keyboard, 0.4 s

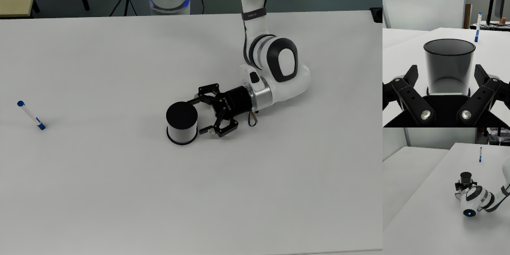R 17 782 400, -93 6 -37, -37 -1 93, 90. Camera 852, 2 90 43, 100 -2 0

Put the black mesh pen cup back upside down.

> d13 r24 w5
